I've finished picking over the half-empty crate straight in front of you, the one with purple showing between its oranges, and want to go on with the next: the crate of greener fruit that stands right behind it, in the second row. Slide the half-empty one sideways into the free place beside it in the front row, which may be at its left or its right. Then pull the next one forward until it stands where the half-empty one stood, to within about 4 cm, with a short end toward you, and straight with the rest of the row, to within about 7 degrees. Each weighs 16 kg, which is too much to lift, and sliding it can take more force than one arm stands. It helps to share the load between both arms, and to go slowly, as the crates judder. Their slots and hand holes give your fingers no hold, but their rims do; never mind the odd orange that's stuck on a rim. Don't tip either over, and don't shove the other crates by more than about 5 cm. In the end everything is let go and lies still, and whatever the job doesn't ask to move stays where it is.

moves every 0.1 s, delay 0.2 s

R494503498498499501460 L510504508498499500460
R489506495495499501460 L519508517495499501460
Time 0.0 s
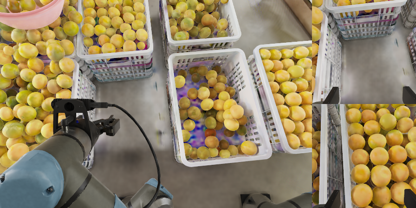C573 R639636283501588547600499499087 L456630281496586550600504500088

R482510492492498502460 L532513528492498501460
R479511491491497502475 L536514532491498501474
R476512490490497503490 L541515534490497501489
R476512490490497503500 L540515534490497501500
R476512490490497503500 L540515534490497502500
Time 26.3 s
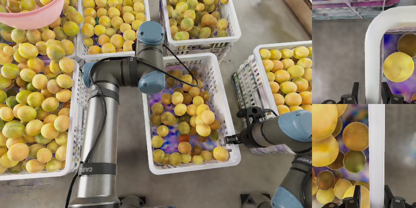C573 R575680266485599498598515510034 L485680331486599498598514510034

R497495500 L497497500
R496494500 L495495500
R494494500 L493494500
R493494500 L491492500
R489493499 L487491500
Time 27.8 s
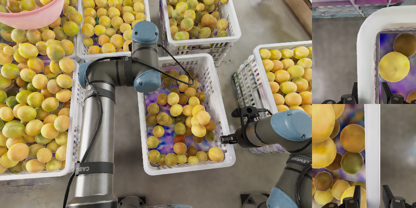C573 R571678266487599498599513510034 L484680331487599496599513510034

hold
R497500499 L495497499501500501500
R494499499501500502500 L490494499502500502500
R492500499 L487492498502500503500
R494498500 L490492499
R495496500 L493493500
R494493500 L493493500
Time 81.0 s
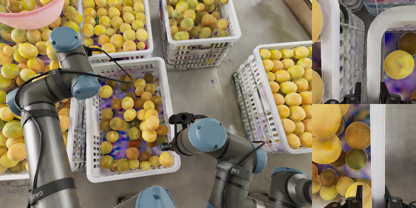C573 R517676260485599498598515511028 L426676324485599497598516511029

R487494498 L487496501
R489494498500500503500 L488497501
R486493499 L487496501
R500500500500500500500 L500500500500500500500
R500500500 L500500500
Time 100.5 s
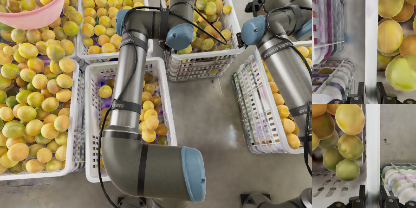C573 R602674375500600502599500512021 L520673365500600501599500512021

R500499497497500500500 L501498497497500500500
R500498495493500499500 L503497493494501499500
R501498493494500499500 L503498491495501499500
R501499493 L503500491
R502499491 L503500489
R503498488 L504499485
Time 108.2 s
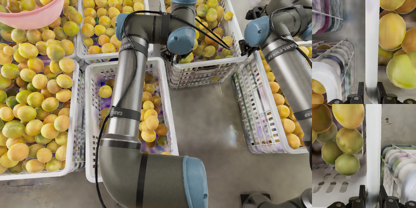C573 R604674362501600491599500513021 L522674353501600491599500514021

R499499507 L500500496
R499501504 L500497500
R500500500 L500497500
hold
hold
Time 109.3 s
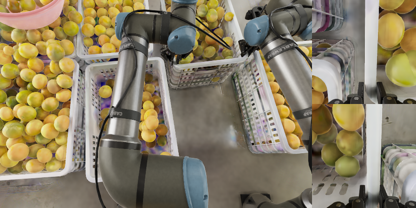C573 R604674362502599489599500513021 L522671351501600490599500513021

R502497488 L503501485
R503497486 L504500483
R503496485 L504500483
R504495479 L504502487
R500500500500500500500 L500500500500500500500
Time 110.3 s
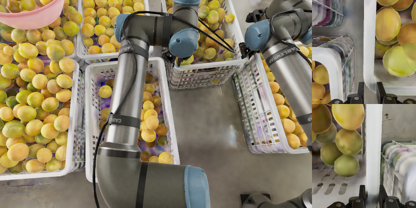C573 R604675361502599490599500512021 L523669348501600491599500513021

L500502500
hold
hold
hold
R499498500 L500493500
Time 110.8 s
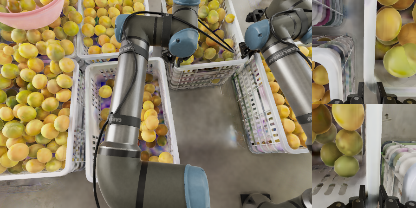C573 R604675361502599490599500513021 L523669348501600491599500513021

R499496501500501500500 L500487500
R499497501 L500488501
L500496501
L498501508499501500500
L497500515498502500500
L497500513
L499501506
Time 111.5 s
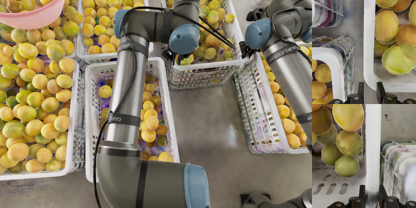C573 R604674361502599490599500512021 L522666350501600490599500512021

L500508500
L500514500
L500519499
L500516498
L500508498
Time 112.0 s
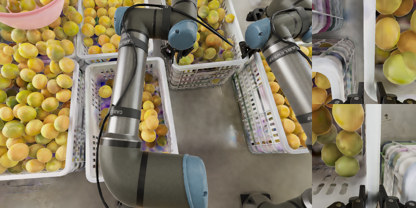C573 R604674361502599490599500512021 L522671351501599489599500511021

L500503498
hold
hold
hold
hold
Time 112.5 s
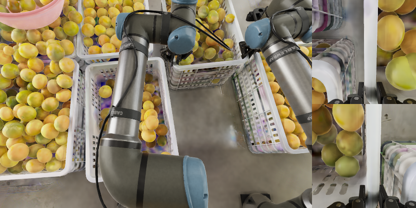C573 R604674361502599490599500512021 L522672350501599489599500511021

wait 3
R500499498 L501497497
R499499496499500501500 L501496494
R500498493 L502496491
R501497492 L502499491
R503496491 L503499488
R503497490 L503499485499499500500
R504497487 L504499482
R500500500 L500500500500500500500
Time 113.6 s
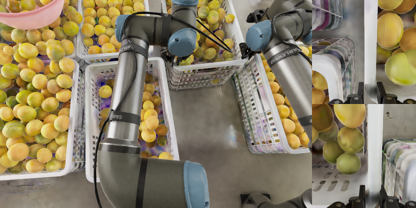C573 R604674358500599490599501512021 L522672349501600491599500512021

R500500500 L500500500
R499503509 L500499502
R498502512 L500499504
R499503508
R500501504
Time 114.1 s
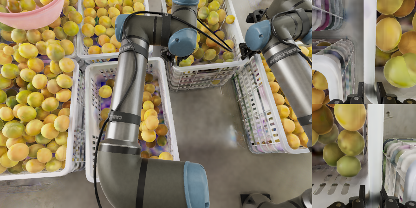C573 R603675360501599489599501512021 L522671350501600492599500512021

hold
hold
R502497495 L500503497
R504496489501500499500 L501505493498500500500
R504495489 L501505492
R503497491 L502501492
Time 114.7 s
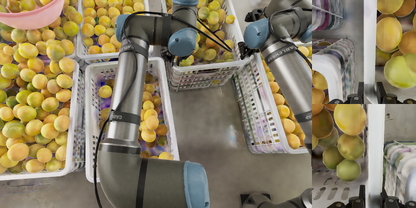C573 R603675360501599489599500512021 L522672349501600491599500512021

R502497494 L502500492
R502498491 L503499488
R503497489 L503498485
R503497487 L504497482
R503498486 L505498481
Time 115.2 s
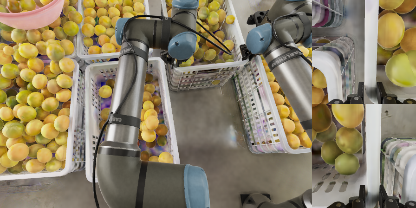C573 R604674357501600491599500512021 L522673347501600491599500512021

R500500500 L500500500500500500500
R500500500500500500500 L500500500
R500499502 L500501509
R499499503 L500500506
R499499504 L500502504
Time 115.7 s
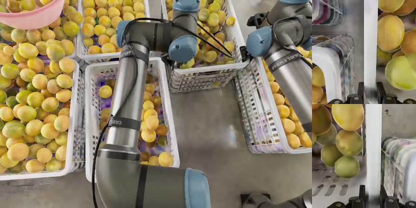C573 R604675356501600491599500512021 L523673347501600491599500512021

hold
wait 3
R501497497499500500500 L501498494499500500500
R502495494498499500500 L501496489498501500500
R501496495 L501496489
R501497495 L502497492
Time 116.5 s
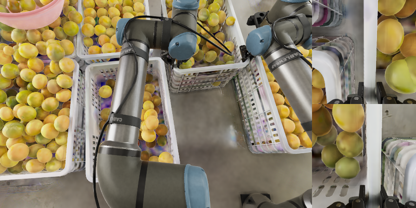C573 R604674356501599490599500512021 L523673346501599490599500512021

R501498494 L502498492
R502498491 L503498489
R502498488 L503498485
R503498486 L504497483499500499500
R503497485 L504496481
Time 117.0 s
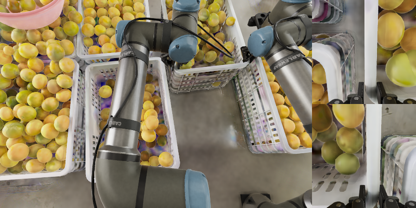C573 R605674355501600491599500512021 L523672344501600490599500512021

R503497484 L505496476
R500500500500500500500 L500500500500500500500
R500500500 L500500500500500500500
R499504511 L499500499
R498503513 L500502497
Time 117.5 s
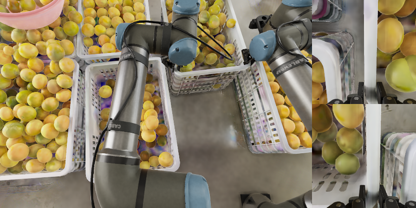C573 R605674353501600491599500512021 L523673344501600490599500512021

R499503508 L500499504
R500501504
hold
hold
hold
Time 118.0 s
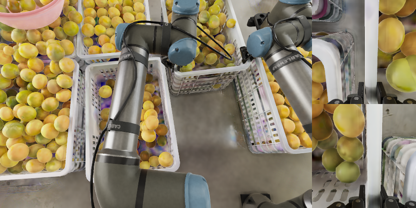C573 R604675356501600491599500512021 L523673343502600491599499512021

hold
R501497494499500500500 L501497496
R502496489498500499500 L502496492499500500500
R502495487 L503496491
R501497489 L502497492
R501497491 L502498492
R501497491 L502498488
R502497489 L503498485
R502498486 L504498482
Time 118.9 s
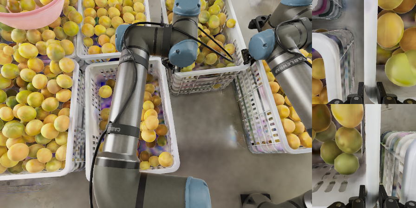C573 R605674352502599490599499512021 L523672341502600491599499513021

R503498484 L504498480
R502498484 L504497475
R500500500500500500500 L500500500
R500500500 L500500500500500500500
R499502510 L499502500
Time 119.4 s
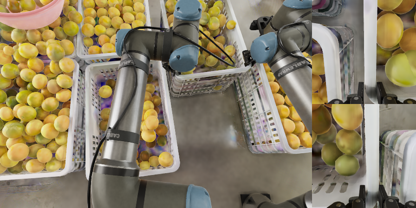C573 R605673349502600491599500512021 L524672340502600492599499513021

R499501507 L499502498
R500501503 L500499504
R500500500
hold
R500499496 L500498495499500500500
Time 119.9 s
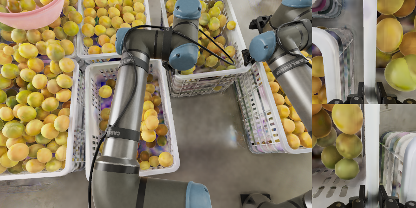C573 R605674351502600491599499512021 L524673340502600491599499513021

R500499491499499500500 L501497491498500500500
R500498489 L501497489
R500497490 L502498490
R501498490 L502499488
R501498488 L503498485
R502499485 L504497482
R500500500500500500500 L500500500500500500500
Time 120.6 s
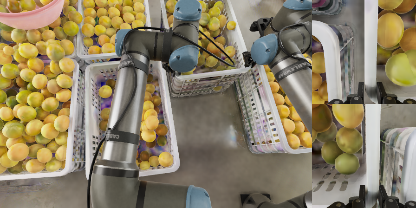C573 R605673349501600492599500513021 L524672338502600491599499513021

R500500500 L500500500
L499500500
R499500503 L499502501
L499500504
hold
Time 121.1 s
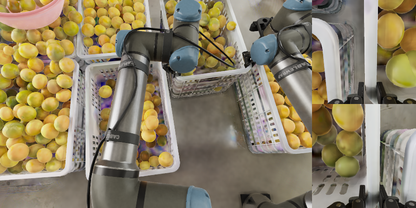C573 R605674349501600492599500513021 L524673338502600491599499513021

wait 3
R500500498498500500500 L501499497500499500500
R500500496497499500500 L502498493
R501500493 L503497491
R501500492 L503497490
R502499490 L503498489
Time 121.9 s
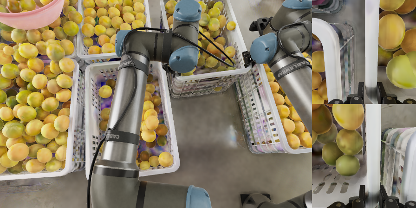C573 R605674348502599489599500514021 L524673337502600491599499514021

R502498488 L504498485
R502498486 L504498483
R503497480 L504498480
R503497483 L505496477
R503494478 L506495472
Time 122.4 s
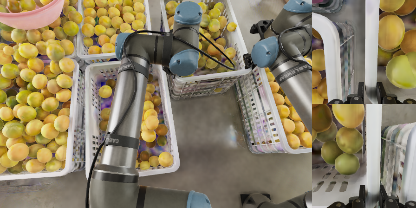C573 R606675347502599490599500514021 L524673336502600492599499515021

R500500500 L500500500500500500500
R500500500 L500500500
R498503511 L499502513
R499501506 L498500507
hold
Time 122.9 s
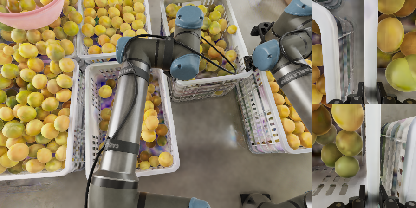C573 R606675346502599489599500514021 L524673334502600492599499515021

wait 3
R501498496501500500500 L502498494
R501496491 L503497488498500500500
R501495490 L504496485
R500496491 L503497488
R501498492 L503497491
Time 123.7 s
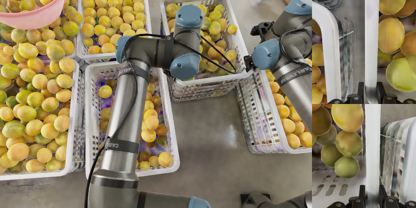C573 R606674344501599490599500514021 L525673331502599490599500515021

R501498491 L502498489
R501498487 L503498485
R502499485 L504499483
R502497482 L504499482
R500500500 L500500500500500500500
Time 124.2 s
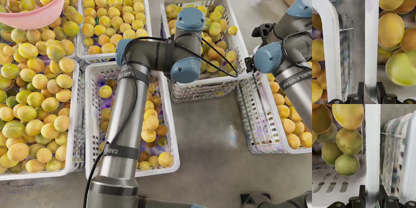C573 R607674342501600490599500514021 L525672330502600491599500515021

R500500500500500500500 L500500500
R499499501 L500501511
L499501513
R499500504 L500502509
L499501504
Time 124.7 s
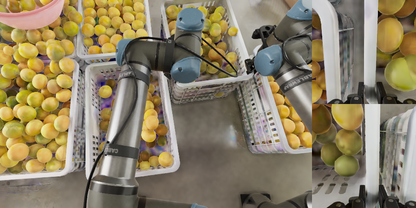C573 R606674342501600491599500514021 L525673331502600491599500515021

hold
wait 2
R500499498 L501499493
R500498495498500500500 L502498487498501500500
R500498495 L502498487
R500498494 L502498491
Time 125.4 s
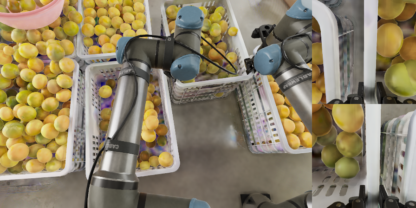C573 R607674341501600491599500514021 L525673330502600491599500515021

R501500493 L501498493
R501498490 L502498491
R501497488 L502498489
R502497485 L503498486
R502496482 L504498482
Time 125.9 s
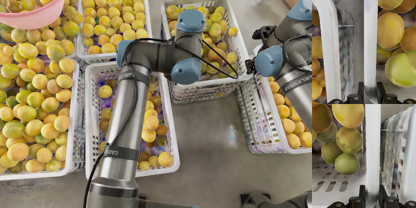C573 R607674340501599490599500514021 L525673328502600490599500514021

R502494478 L504497478
R500500500500500500500 L500500500500500500500
R500500500 L500500500
R499503510 L500501508
R500501507 L500499505
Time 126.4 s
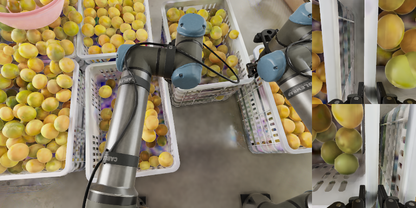C573 R607674337501600490599500514021 L525673326501600491599500515021

hold
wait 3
R499498495 L501498494
R498497491 L501497488499501500500
R498497491 L501498488
R499497492 L501498491
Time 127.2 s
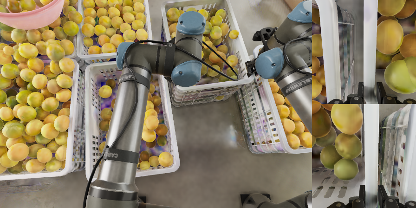C573 R607674337501599490599500514021 L525673325501600490599500515021

R500498492 L501499492
R501498490 L502499488
R501499488 L503498485
R500500500 L500500500500500500500
R500500500500500500500 L500500500
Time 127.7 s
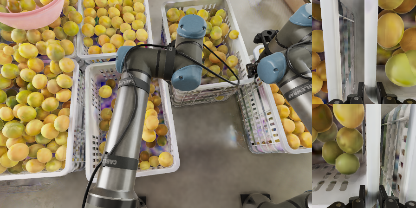C573 R607673335501600492599500514021 L525673324501600491599500514021

R499500502 L500501506
R499500502 L500500502
R499500503
hold
hold
